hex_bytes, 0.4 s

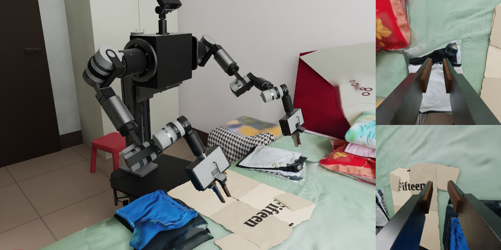R 126 580 875, 48 88 -7, -69 32 -65, 23. L 556 606 1390, 33 94 -3, -70 22 -68, 17. Base. Camera 798, 0 34 94, 100 0 0

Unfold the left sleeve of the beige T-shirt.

8376568AB82B7D7790B21800800800800800800C9F8137D377E
